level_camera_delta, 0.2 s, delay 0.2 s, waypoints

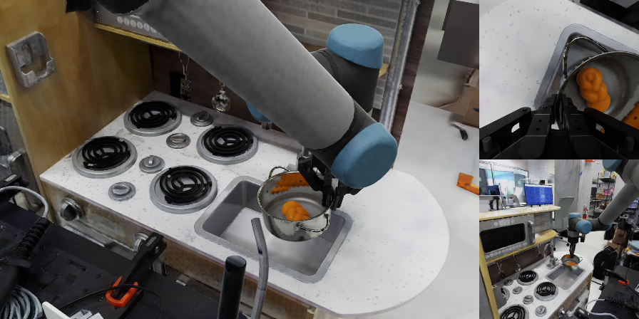R 156 609 640, 0 100 0, -99 0 13, 6. Camera 701, 0 63 77, 100 0 0

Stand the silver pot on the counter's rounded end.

R521504487499501500494
